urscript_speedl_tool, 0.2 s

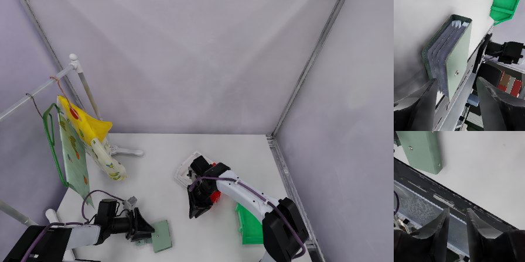R 8 764 261, -43 89 -15, 86 46 23, 20. L -171 850 218, 87 44 21, 41 -90 16, 45. Camera 893, 2 73 68, 100 -3 0

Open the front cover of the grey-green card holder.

speedl(in_tool([0.000, 0.000, 0.000, 0.00, 0.00, 0.00]), a=5) # right
rq_move(198) # right
speedl(in_tool([0.002, 0.037, 0.015, 0.01, 0.04, -0.01]), a=5) # left
rq_move(119) # left
